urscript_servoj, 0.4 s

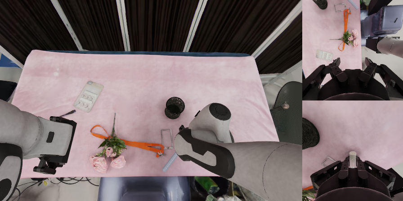R joints -11 18 18 -145 3 154 -5, 419 -172 25, -14 11 -98, -60 -80 0, 18. L joints 0 -40 1 -153 1 112 46, 327 258 314, -2 0 -100, -100 0 2, 85. Camera 290 2 829, 38 1 -93, 7 -100 1
servoj([-0.1944, 0.3168, 0.3186, -2.5234, 0.0563, 2.6928, -0.0851]) # right
rq_move(200) # right
servoj([0.0074, -0.7057, 0.0135, -2.6729, 0.0134, 1.9494, 0.7956]) # left
rq_move(0) # left

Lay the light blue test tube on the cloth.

servoj([-0.1935, 0.3049, 0.3188, -2.5323, 0.0597, 2.6917, -0.0827]) # right
rq_move(254) # right
